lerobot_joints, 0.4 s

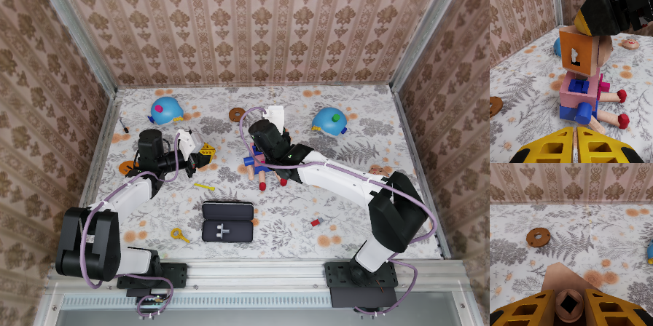R joints 46 94 69 -11 37 26, 385 -47 207, 87 4 -49, 4 -100 -2, 20. L joints -8 77 36 16 53 23, 323 126 187, 42 -87 -27, -90 -43 -1, 0. Camera -154 6 958, 49 2 -87, 0 -100 -3
{"right_j1.pos": 45.8, "right_j2.pos": 94.2, "right_j3.pos": 68.6, "right_j4.pos": -11.3, "right_j5.pos": 36.8, "right_j6.pos": 26.3, "right_grip.pos": 21, "left_j1.pos": -8.4, "left_j2.pos": 77.5, "left_j3.pos": 36.0, "left_j4.pos": 16.0, "left_j5.pos": 52.9, "left_j6.pos": 23.0, "left_grip.pos": 0}

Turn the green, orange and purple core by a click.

{"right_j1.pos": 36.7, "right_j2.pos": 89.1, "right_j3.pos": 61.1, "right_j4.pos": -1.4, "right_j5.pos": 12.2, "right_j6.pos": 7.0, "right_grip.pos": 0, "left_j1.pos": -8.4, "left_j2.pos": 77.5, "left_j3.pos": 36.0, "left_j4.pos": 16.0, "left_j5.pos": 52.9, "left_j6.pos": 23.0, "left_grip.pos": 0}
